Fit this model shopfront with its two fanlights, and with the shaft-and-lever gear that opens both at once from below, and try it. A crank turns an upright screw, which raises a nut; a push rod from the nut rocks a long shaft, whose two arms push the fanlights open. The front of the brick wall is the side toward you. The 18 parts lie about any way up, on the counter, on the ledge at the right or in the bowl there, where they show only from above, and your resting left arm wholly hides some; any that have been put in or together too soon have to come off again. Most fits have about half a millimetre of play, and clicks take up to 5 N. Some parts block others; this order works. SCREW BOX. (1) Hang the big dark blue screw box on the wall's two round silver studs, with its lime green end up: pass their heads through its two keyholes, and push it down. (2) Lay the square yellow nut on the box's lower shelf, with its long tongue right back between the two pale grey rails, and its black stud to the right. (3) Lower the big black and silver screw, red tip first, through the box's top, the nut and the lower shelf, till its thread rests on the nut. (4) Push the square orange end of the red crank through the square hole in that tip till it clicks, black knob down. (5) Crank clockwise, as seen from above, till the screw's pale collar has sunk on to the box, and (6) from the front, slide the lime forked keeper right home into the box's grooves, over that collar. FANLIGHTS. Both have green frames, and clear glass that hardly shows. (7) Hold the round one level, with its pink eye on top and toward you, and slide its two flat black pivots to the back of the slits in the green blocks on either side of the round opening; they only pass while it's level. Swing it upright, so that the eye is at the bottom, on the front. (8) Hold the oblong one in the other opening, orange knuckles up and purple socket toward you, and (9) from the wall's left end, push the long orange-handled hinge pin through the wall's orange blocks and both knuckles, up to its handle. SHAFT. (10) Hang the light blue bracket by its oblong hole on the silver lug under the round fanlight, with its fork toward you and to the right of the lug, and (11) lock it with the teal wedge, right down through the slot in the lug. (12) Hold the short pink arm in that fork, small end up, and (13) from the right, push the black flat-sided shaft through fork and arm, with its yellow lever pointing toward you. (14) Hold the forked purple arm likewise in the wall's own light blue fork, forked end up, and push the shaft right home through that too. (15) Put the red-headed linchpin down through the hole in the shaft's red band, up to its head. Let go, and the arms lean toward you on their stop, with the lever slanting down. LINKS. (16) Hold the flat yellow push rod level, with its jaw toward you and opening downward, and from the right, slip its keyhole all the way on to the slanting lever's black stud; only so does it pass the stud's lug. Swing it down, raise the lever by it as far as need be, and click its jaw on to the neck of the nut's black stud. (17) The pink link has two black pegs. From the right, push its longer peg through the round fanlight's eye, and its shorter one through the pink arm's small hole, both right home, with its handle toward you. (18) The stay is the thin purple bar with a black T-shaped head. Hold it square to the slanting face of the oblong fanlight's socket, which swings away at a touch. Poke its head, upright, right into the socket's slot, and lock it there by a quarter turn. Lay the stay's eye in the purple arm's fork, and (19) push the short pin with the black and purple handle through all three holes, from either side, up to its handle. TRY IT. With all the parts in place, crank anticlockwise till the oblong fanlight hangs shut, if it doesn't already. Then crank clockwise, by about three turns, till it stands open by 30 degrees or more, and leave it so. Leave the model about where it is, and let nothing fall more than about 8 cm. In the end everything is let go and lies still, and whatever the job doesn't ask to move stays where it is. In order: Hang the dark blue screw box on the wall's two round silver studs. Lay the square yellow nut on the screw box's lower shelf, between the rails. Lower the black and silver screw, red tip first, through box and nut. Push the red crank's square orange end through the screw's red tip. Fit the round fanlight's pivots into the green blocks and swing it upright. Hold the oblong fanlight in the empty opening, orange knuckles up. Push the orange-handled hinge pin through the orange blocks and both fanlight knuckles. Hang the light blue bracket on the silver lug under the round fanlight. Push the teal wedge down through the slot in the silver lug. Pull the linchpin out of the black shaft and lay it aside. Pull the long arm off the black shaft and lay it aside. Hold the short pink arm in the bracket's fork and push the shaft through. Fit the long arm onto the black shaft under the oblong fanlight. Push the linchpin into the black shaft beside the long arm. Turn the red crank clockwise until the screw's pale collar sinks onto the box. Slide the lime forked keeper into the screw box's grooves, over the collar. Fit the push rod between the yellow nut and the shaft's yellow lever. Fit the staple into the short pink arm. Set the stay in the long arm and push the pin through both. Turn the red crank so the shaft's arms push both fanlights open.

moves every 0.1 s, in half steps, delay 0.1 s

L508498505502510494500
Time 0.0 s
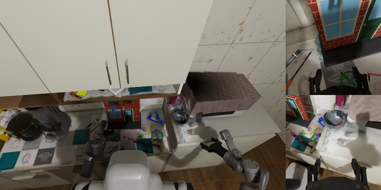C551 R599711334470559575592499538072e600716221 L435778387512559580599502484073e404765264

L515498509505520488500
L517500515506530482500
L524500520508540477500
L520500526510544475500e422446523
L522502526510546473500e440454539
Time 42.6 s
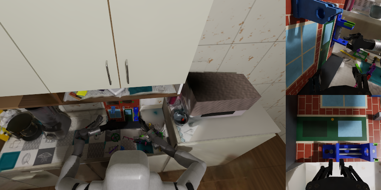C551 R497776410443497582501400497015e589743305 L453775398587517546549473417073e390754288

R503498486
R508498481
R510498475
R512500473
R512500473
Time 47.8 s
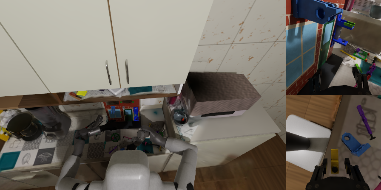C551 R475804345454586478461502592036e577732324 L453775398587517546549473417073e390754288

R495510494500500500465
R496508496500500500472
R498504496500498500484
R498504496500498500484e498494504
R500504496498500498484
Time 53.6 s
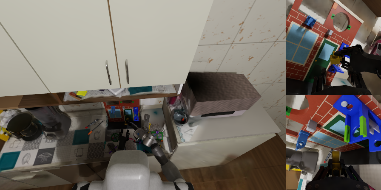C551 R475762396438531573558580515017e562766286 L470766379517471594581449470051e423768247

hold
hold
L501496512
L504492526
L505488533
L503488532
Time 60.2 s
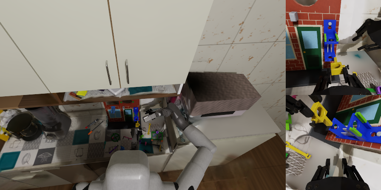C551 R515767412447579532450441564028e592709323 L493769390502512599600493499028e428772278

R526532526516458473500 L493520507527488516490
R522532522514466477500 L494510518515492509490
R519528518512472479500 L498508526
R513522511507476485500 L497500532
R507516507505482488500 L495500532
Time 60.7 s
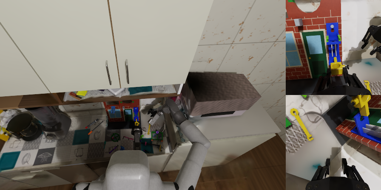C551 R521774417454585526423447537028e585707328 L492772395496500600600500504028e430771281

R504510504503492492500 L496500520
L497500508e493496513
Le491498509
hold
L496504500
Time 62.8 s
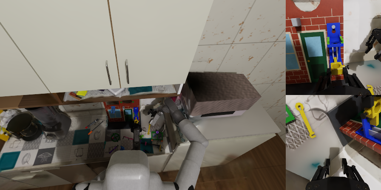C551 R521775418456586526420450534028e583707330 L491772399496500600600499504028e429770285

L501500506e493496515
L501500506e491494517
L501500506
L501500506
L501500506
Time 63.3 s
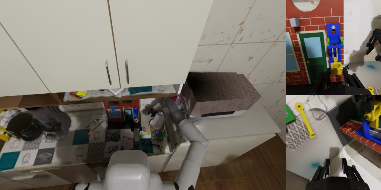C551 R521775418456586526420450534028e583707330 L491772401496500600600499504028e429770288

L501500506
L501500506
hold
hold
Le493498507
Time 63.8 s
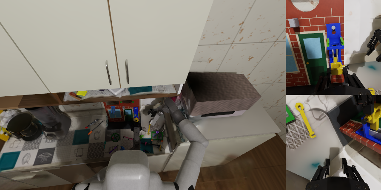C551 R521775418456586526420450534028e583707330 L491772402496500600600499504028e429769289

Le493498507
hold
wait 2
L498500506
L497500512
L497500516
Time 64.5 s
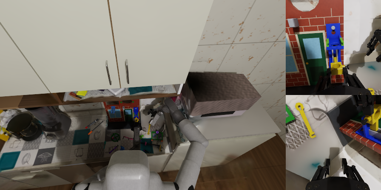C551 R521775418456586526420450534028e583707330 L491772403497500600600499503028e429769290

L499500516
L499500516
L501500516
L501500510
L500500504e493496511
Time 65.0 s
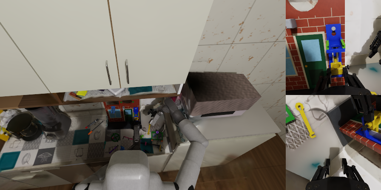C551 R521775418456586526420450534028e583707330 L491772406496500600600500504028e429768292

Le491496509
hold
hold
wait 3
L500500500500502500514
L500500500500502500510
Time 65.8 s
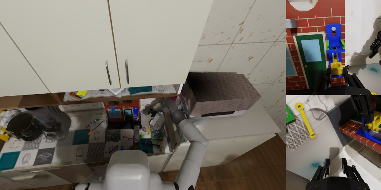C551 R521775418456586526420450534028e583707330 L491772406497500600600499503029e429768293

L500500500500500500508
hold
L503500492
L501500486
L502500476
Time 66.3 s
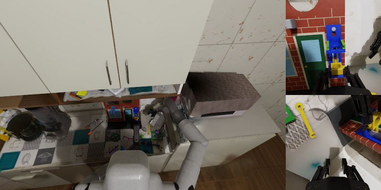C551 R521775418456586526420450534028e583707330 L491772405497500600600499503037e428768293

L500502472
L501504468
L499504468
L500504480
L501502494
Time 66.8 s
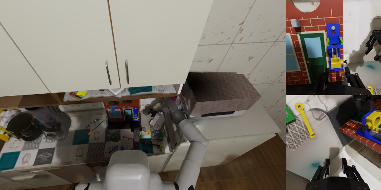C551 R521775418456586526420450534028e583707330 L492772399497500600600499503037e425769289

hold
hold
L472506500492504503505
L446512499483508507505
L405516502475514510500
L381520502467520513500
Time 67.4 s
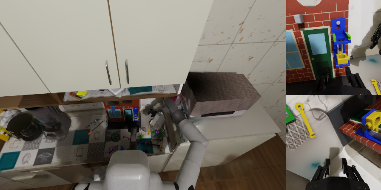C551 R521775418456586526420450534028e583707330 L485775399502510600600502498041e417767288

L361514504467520515500
L361510504467522515500e374432471
L357510508469522515500e384418474
L355512510471522516500
L352512512473522516500
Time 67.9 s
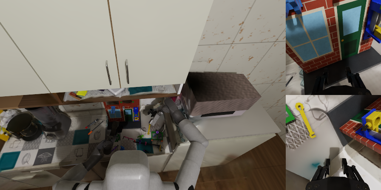C551 R521775418456586526420450534028e583707330 L449782399522546586595510471041e384748282

L350512515475520514500
L348514517475520514500
L348516515477520514500
L348516519479520512500
L352522518477520510500
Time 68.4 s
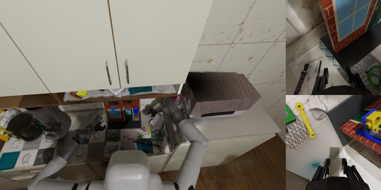C551 R521775418456586526420450534028e583707330 L414787401534567566584510447041e370728284

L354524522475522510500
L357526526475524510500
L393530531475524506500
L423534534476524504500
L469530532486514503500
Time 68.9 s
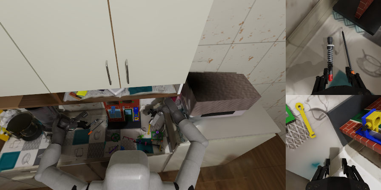C551 R521775418456586526420450534028e583707330 L385796405541581541569502428041e374725298

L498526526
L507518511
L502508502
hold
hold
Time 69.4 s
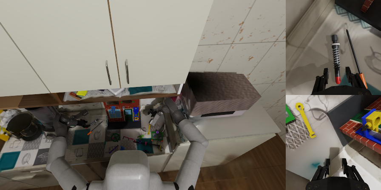C551 R521775418456586526420450534028e583707330 L384800409542583537567499425041e382726310

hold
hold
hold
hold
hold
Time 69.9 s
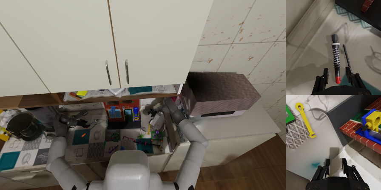C551 R521775418456586526420450534028e583707330 L384800409541583537567500425041e382726310

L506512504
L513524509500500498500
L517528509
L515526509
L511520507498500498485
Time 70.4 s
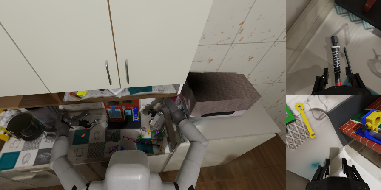C551 R521775418456586526420450534028e583707330 L386805410542583537567499425041e385728313

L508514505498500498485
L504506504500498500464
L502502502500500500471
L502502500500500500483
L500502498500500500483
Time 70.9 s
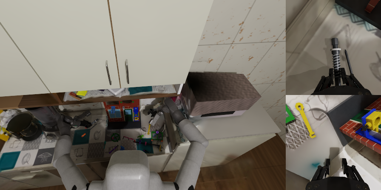C551 R521775418456586526420450534028e583707330 L388807412542583537567499426018e387728315

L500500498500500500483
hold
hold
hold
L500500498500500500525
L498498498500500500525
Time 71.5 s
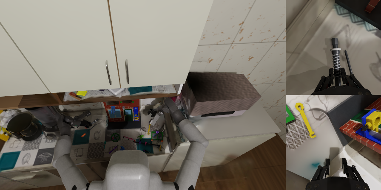C551 R521775418456586526420450534028e583707330 L388807411542583536567499426021e387728315

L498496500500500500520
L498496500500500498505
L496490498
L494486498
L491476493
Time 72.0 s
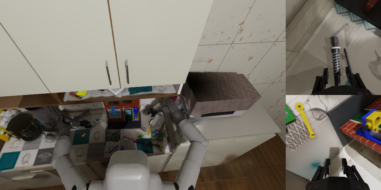C551 R521775418456586526420450534028e583707330 L387806411543583536567498426042e386728314

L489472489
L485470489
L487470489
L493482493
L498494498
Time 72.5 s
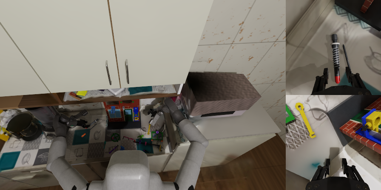C551 R521775418456586526420450534028e583707330 L383799408543583537567498426042e382726311

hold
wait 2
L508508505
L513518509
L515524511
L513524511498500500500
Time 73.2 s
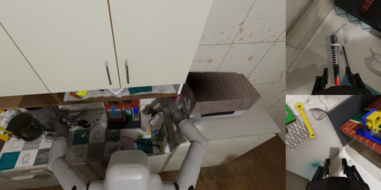C551 R521775418456586526420450534028e583707330 L385802409543582536567498426042e383727312

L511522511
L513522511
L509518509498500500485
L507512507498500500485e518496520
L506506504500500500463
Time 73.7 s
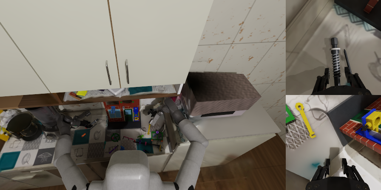C551 R521775418456586526420450534028e583707330 L388807411544583535567496426033e388728316

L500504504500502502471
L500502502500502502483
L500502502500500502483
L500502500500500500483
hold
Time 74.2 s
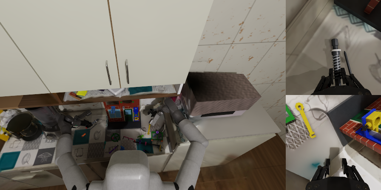C551 R521775418456586526420450534028e583707330 L389807412544583535566497425018e390727318

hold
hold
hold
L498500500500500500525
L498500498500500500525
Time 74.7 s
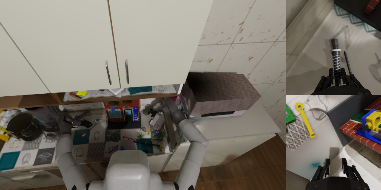C551 R521775418456586526420450534028e583707330 L389807412544583535566496425020e390727318

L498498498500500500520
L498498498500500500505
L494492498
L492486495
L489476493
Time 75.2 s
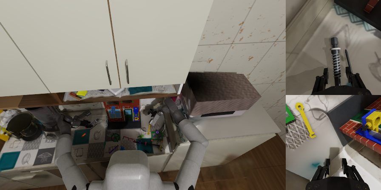C551 R521775418456586526420450534028e583707330 L387807411543583535566496425042e388727317

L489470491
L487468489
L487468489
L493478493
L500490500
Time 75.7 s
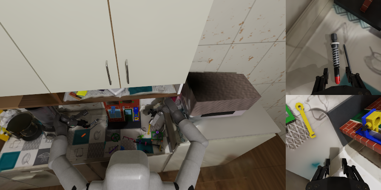C551 R521775418456586526420450534028e583707330 L384800408543583535566496425042e383725313

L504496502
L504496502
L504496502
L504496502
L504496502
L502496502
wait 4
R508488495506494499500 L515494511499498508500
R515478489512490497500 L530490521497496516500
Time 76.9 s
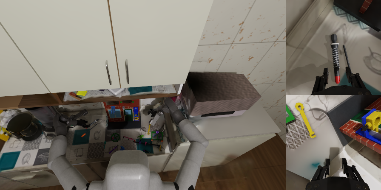C551 R521774417456586526420450531028e585706329 L385799409542584535567497426042e384724313

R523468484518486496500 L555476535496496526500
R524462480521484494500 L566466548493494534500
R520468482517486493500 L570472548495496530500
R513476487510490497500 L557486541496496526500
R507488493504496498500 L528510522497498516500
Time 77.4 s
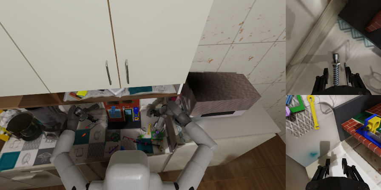C551 R526768414457584533415450515028e593704323 L398795418520593532571509430042e387723318

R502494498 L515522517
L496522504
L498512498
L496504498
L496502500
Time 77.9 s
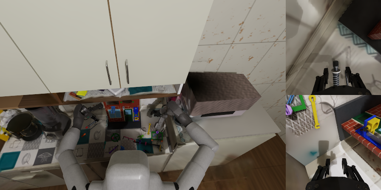C551 R527767413457584534414451514028e594703323 L401797421516594532570512430042e392723322

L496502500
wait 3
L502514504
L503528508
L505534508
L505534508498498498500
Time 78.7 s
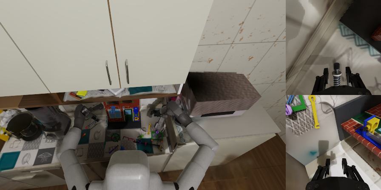C551 R527766413457584534414451514028e594703322 L401802423515594532570512430042e394724323

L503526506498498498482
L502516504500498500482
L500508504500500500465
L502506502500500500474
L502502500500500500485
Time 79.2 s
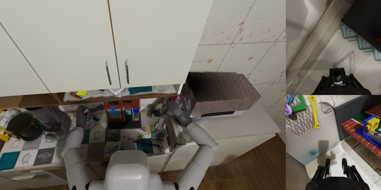C551 R527766413457584534414451514028e594703322 L402806424516594531571512430016e398725326

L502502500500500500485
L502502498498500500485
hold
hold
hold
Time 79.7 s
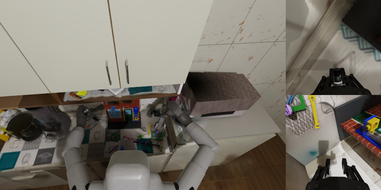C551 R527766413457584534414451514028e594703322 L401806424515594531571512431016e397725325

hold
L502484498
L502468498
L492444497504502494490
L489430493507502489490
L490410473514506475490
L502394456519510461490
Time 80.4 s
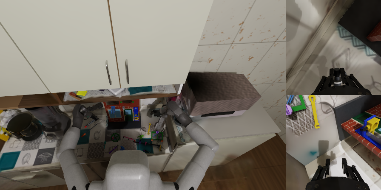C551 R527766413457584534414451514028e594703322 L403792420527590534570506428016e389723319

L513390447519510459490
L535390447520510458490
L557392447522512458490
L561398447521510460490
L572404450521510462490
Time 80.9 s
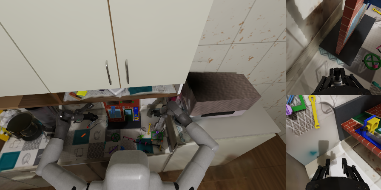C551 R527766413457584534414451514028e594703322 L413767408560568542563493422016e374722300

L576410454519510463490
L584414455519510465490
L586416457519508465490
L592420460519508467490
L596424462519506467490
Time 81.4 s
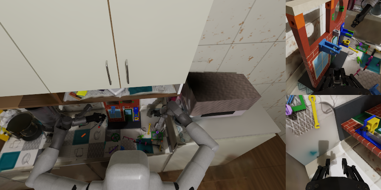C551 R527766413457584534414451514028e594703322 L438742396583531546551487415016e369722287

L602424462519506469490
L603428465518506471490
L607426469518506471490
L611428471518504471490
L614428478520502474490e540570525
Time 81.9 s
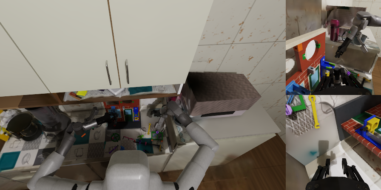C551 R527766413457584534414451514028e594703322 L465723388589500545545488411016e372730286

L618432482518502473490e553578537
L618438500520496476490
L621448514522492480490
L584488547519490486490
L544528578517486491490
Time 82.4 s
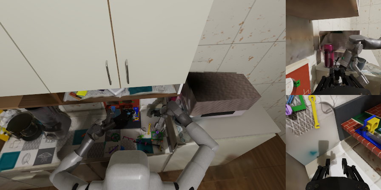C551 R527766413457584534414451514028e594703322 L493712390585475546547497412016e386745296

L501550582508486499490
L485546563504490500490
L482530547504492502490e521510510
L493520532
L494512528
